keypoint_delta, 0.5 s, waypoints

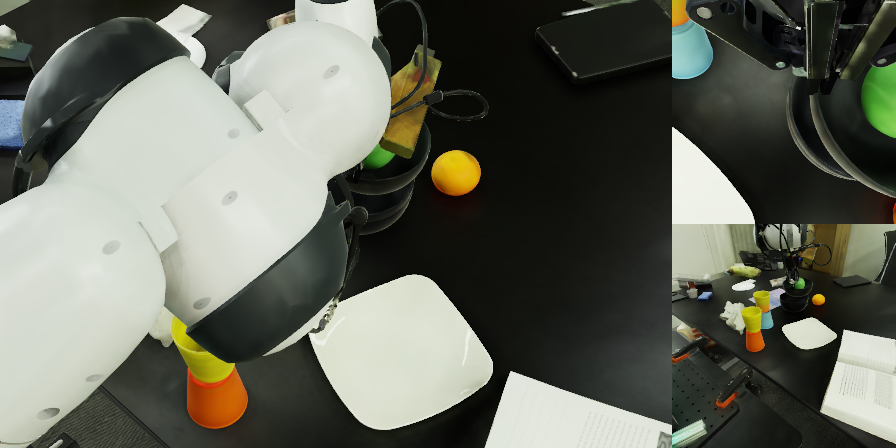R 22 797 812, 8 98 20, 32 -22 92, 3. Camera 958, 0 74 67, 100 0 0

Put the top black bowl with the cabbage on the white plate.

R476499396511500484528504459
